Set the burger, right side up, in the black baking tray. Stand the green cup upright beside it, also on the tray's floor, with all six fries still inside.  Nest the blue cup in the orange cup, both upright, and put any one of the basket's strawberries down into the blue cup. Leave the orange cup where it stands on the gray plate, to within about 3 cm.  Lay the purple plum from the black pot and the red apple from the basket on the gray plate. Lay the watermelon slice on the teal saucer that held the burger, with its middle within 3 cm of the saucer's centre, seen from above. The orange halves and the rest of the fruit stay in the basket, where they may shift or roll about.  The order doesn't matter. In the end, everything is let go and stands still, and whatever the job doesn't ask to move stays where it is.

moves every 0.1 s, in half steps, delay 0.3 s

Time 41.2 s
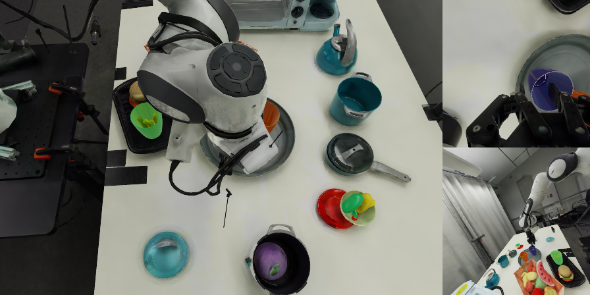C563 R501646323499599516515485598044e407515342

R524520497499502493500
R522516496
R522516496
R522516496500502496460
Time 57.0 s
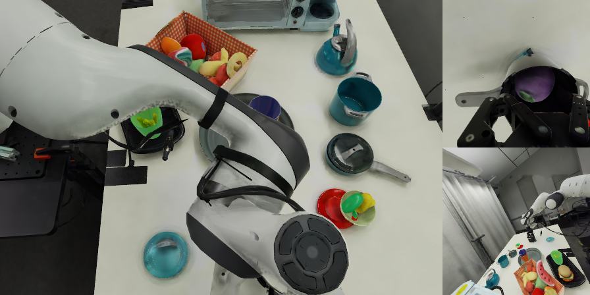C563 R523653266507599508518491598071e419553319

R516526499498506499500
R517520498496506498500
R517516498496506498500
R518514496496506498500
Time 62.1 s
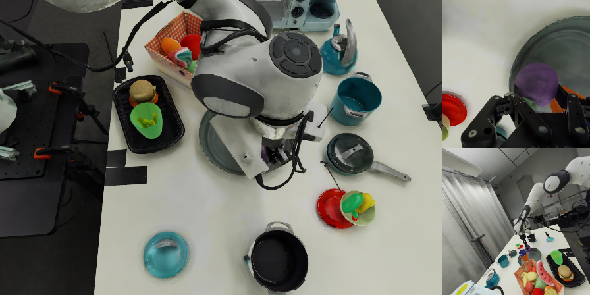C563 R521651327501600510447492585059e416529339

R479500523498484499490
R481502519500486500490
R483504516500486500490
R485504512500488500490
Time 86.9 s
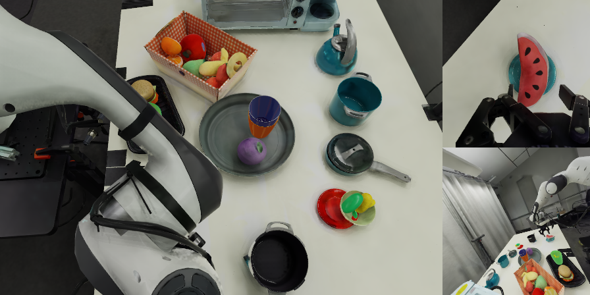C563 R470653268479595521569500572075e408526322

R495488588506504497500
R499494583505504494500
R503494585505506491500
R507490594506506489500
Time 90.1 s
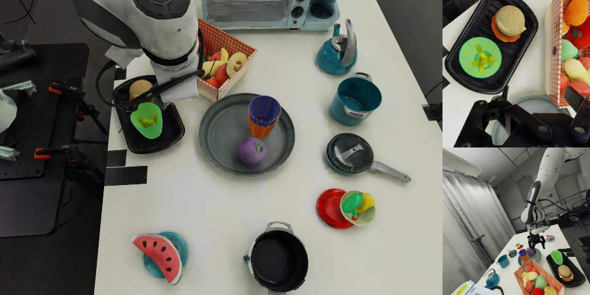C563 R474635363494594533559477577088e385498352

R513486575504508493500
R514486577504508493500
R512484581505506494500
R513482591506506492500
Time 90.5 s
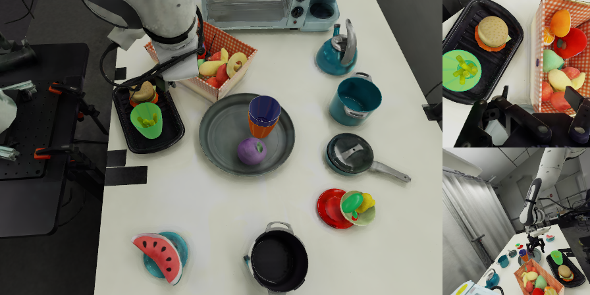C563 R474633375496594535557474578088e384497355

R513484575505506494500
R514494577505508494500
R513502582505508494500
R515508592505508494500
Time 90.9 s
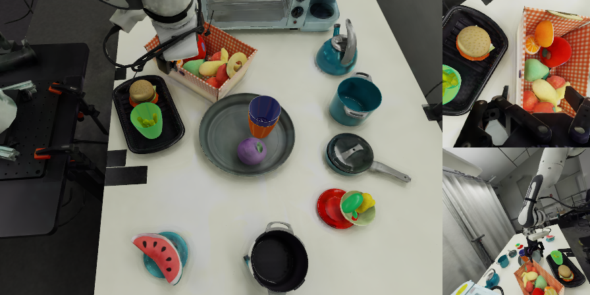C563 R474632387498593536556471578088e383497358

R514508573505506496500
R517530566504506497500
R519544555505508498500
R521554550504508500500
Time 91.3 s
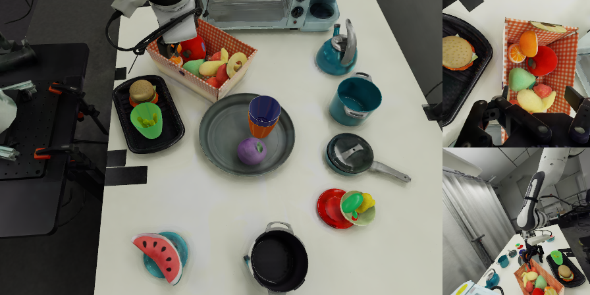C563 R474631398501593537554468578088e383497360

R522556548504508500500
R525546543505506498500
R530538538505506498500
R531530532505506498500
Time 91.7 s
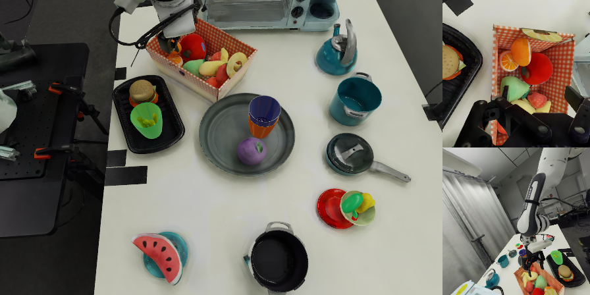C563 R473636405502593537554468578088e386499362

R531526527505506498500
R530524525505506498500
R528524524505506498500
R527524526505506498500
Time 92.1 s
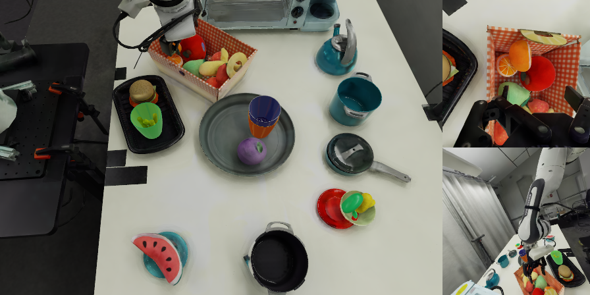C563 R473641408502593537554468578088e390501364

R527524526505504498500
R526520523505504498500
R527514521505504498500
R526510518505504498500
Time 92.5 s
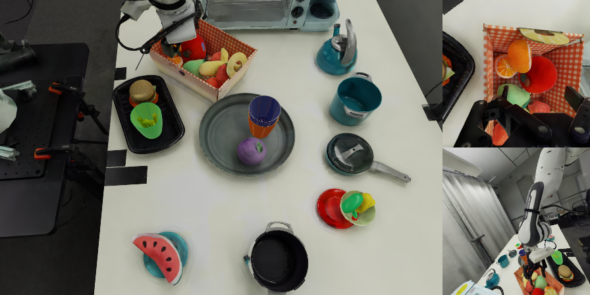C563 R474644409502593537555468577088e392502364

R527506517505504498500
R526506516505504498500
R526506516505504498500
R520506513505504498500
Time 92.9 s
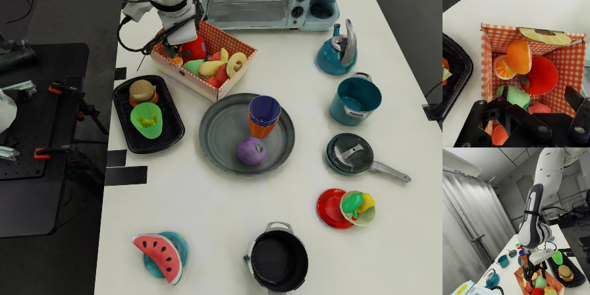C563 R474645410502593537555468577088e393503365

R513506509
R507504504
hold
hold
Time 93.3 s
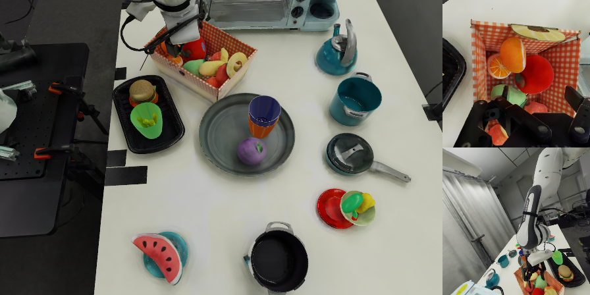C563 R476646412503592539556466575088e395504365

R500496496
R497496496
R496498498
R496498498
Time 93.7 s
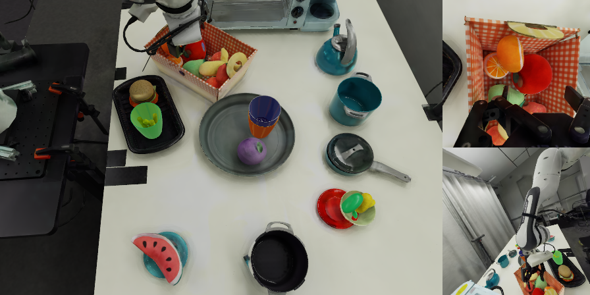C563 R477646412504592539556466575088e396505365

R496498500
R496498500
R496498498
R496498498
R496498498
R496498498
R496498498
R496498498
R496498498
R496498498
R498508504
R498518508
R501528512
R503538515
R506546519
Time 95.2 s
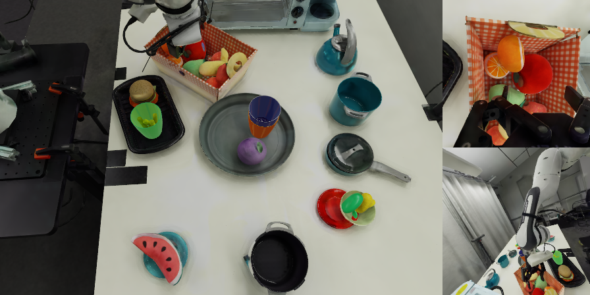C563 R477647412503592539556466575088e396505365

R509552521
R513554523
R516552525
R520540522
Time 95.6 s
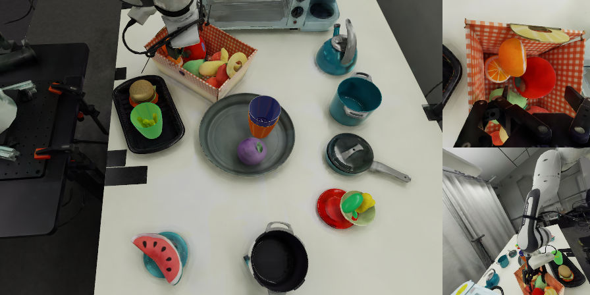C563 R475650413503592539556466575088e397506365

R520538522
R520536522
R520536522
R519530519
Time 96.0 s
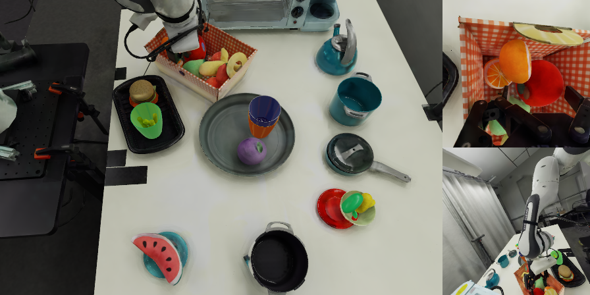C563 R475655415503592539556466575088e401509365

R518530518
R518530518
R517532520
R517534520
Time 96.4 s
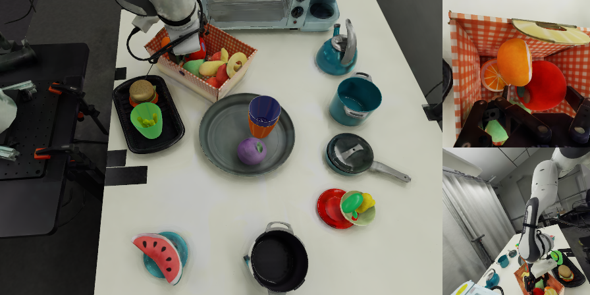C563 R475657416503592539557466575088e403511366

R515530519
R514526516
R513522514
R514520512
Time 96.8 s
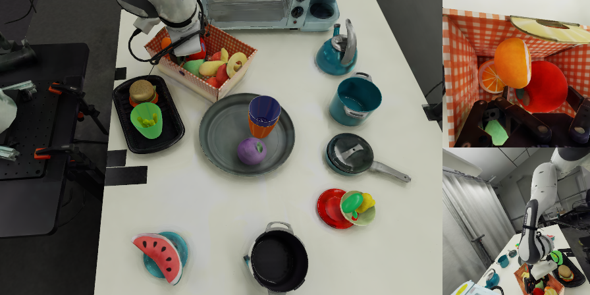C563 R476659417503592539557466575088e404512366

R514518512500498500460
R511518510500498500460
R508514506500500500460
R506510501498500499460
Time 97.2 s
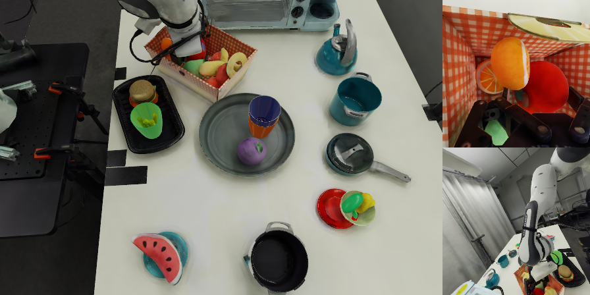C563 R476660418503592539556466575087e405513366

R505508498498500499460
R504506497498500499460
R504506497
R504506497
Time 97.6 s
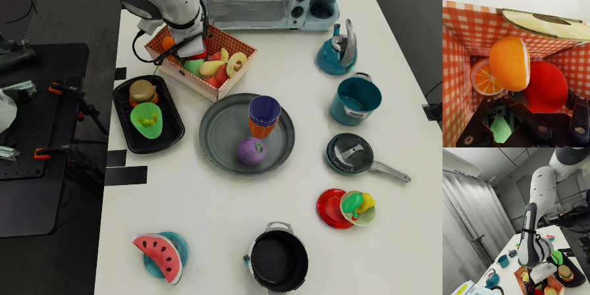C563 R477661419503592540556466575075e406515367

R504506497
R502506496
R505488496
R505470494
R507450490
R505434487
R501408485
R495388484
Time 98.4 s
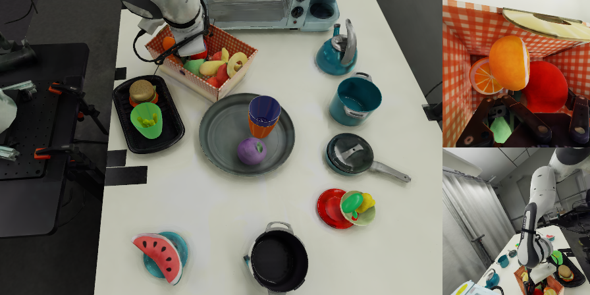C563 R479661419504592540556465575075e405514367

R499372459495498504490
R500366435490494506490
R500390410486492506490
R498416397483492507490
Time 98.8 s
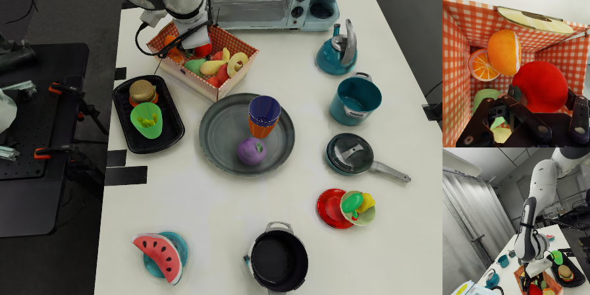C563 R482652418506592540554464576075e402511367

R496442396483492507490
R488464424486494509490
R492470426486494509490
R497470419485492508490
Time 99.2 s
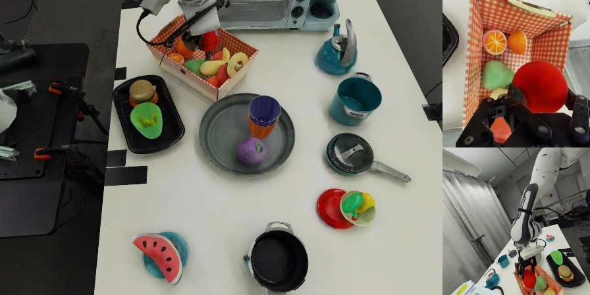C563 R487638407505594535549467581075e395504364

R505466405483490507490
R498468422487494507490
R500466419487494507490
R500466414485490508490
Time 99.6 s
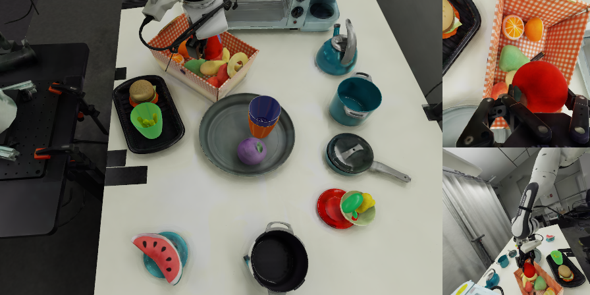C563 R489636397504596528545473585075e394503363

R504464403483488507490
R498468422486490506490
R500468419486490506490
R501468412486488506490
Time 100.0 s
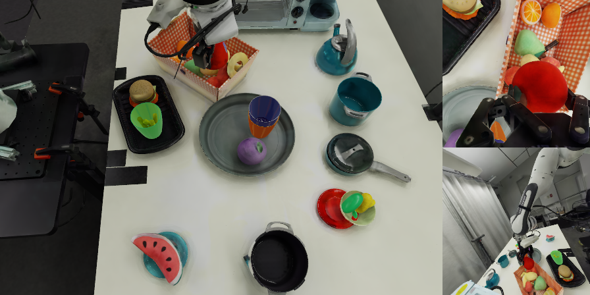C563 R493634386503597522542479588075e394503361

R505466401483486507490
R500472419486490506490
R504478416486488506490
R506486411484488505490
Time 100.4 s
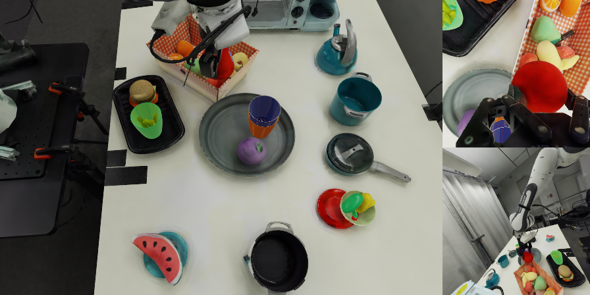C563 R496631375503599516537485592075e394503359

R508490407483488507490
R509510405483488507490
R508530407485488508490
R502528431489492508490
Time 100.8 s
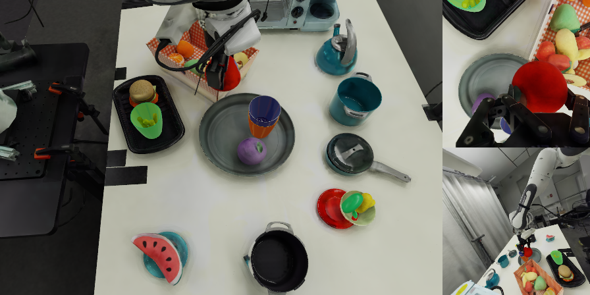C563 R499629365503600509531491595075e395504358

R501540446490494506490
R502546458493496505490
R501552469494496503490
R500554470495498502490
